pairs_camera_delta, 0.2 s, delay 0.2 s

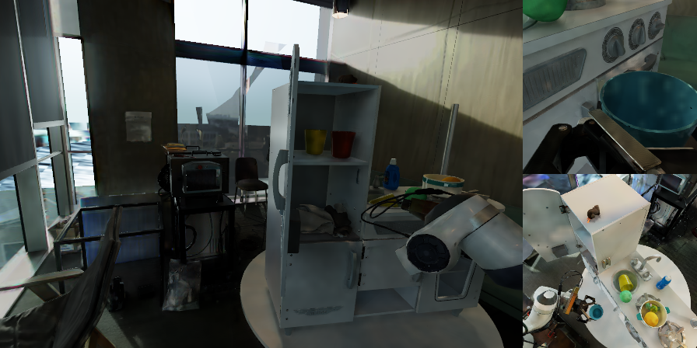R 517 194 748, 63 15 77, 74 18 -64, 74. Camera 282, 3 -98 -21

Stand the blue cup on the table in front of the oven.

position x=+50 y=+44 z=+33 rotation rx=+0.2 ry=+7.1 rz=+0.7 grip=-40
